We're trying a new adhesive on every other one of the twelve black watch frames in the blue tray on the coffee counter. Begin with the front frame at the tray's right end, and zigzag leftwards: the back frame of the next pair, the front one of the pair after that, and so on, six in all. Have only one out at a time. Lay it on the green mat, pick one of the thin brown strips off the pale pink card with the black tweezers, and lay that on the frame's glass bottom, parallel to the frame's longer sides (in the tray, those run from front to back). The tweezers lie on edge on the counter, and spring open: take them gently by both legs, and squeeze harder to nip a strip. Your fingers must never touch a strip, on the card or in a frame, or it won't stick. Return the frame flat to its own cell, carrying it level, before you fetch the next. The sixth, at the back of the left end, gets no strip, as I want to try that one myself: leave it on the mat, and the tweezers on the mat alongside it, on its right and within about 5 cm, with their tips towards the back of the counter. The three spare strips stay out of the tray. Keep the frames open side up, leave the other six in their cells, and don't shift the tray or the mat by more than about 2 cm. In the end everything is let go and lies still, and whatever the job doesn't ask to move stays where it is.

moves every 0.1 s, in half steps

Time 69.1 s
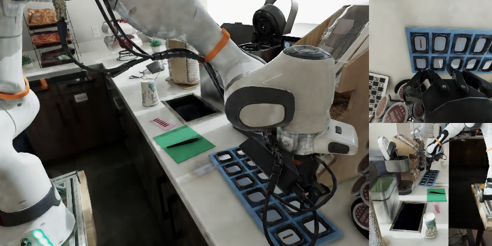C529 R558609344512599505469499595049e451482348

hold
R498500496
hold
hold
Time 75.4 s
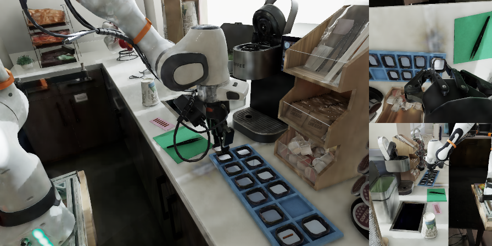C529 R521603395510599505466499594041e427468358

R452484569499506497490
R460484555498506496490
R458484559497506498490
R457484560498506499490
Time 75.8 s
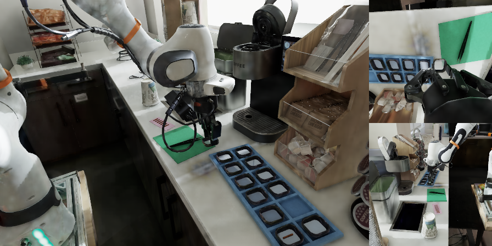C529 R515603404511599505466499594041e425468360

R454484570498506499490
R462486556498506499490
R460486560498506499490
R457486560499506497490
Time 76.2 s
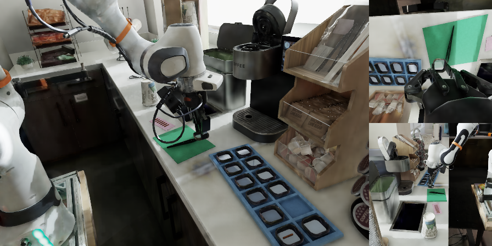C529 R508603414510599505466499594041e423467361

R452486569498506496490
R464486553498506496490
R463490555498506499490
R467494552498506499490
